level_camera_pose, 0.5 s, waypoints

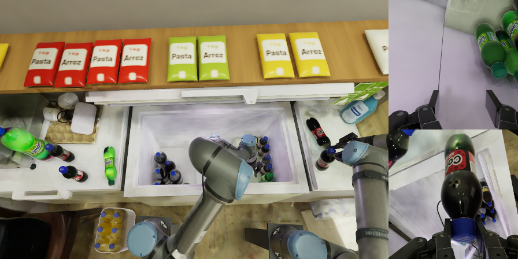R 542 887 271, -40 90 17, -38 0 -92, 30. L 299 1337 252, 17 88 -45, 94 -1 33, 56. Camera 1634, -3 92 39, 100 3 0
R635722318460590517462500408030 L575834313517588455594499533056

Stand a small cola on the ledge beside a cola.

R608737334476588542413499451020 L532812315515593467595495530056
